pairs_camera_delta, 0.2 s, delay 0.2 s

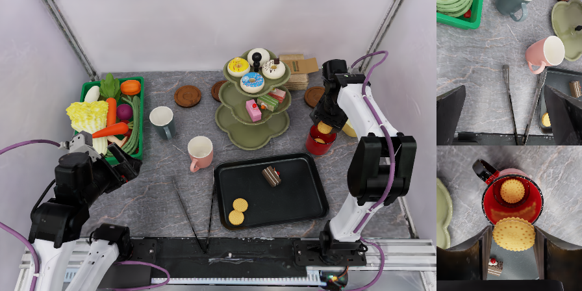R 344 -64 945, 30 20 93, 80 49 -36, 47. L -255 62 798, 12 -44 89, 85 -42 -32, 92. Camera 940, -5 -50 -86

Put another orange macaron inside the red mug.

R: position x=+6 y=-10 z=+4 rotation rx=-0.8 ry=-3.5 rz=-0.6 grip=-17
